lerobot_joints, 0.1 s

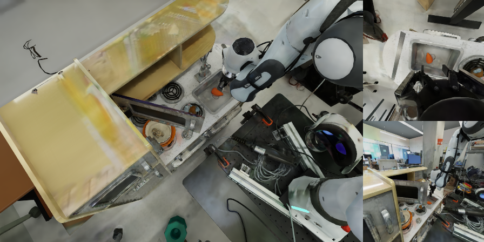R joints -13 47 -4 -118 -29 172 -1, 556 -150 107, 8 -14 -99, -23 96 -15, 63. Camera 306 333 973, 25 -20 -95, -63 -78 0
{"j1.pos": -13.3, "j2.pos": 47.4, "j3.pos": -3.6, "j4.pos": -118.0, "j5.pos": -28.7, "j6.pos": 172.1, "j7.pos": -0.9, "grip.pos": 71}

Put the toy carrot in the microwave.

{"j1.pos": -16.8, "j2.pos": 54.5, "j3.pos": -0.7, "j4.pos": -111.3, "j5.pos": -28.9, "j6.pos": 173.0, "j7.pos": -6.0, "grip.pos": 71}
